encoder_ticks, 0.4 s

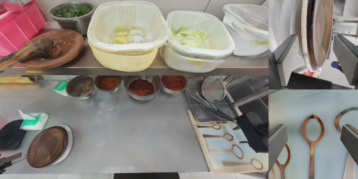R joints 113 -91 -69 -114 -33 130 64, 370 -468 84, 0 -31 -95, -100 1 0, 58. L joints 105 65 -147 -77 -100 102 2, 282 653 106, 45 -84 -31, 15 -27 95, 38. Camera 299 115 665, 54 -1 -84, -1 -100 1
3332,1015,1267,746,1676,3523,2781,58,3244,2792,381,1167,912,3211,2074,38

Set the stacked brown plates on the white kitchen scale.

3332,1015,1267,746,1676,3523,2781,58,3266,2772,379,1184,888,3211,2081,38
